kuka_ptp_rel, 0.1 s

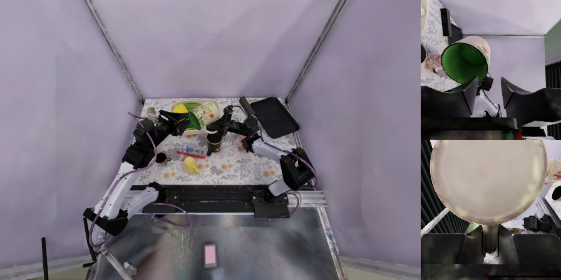R joints 32 87 49 54 -46 100, 257 27 347, 18 96 20, 8 19 -98, 13. L joints -27 49 62 -19 6 -87, 252 121 417, 84 -54 -9, 5 -9 99, 45. Camera -181 11 972, 51 1 -86, 1 -100 -1

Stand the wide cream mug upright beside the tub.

R: GRIP(0.0)
L: PTP_REL {A1 -1.08, A2 0.95, A3 -0.84, A4 3.06, A5 -1.56, A6 -0.48}
L: GRIP(46.4)
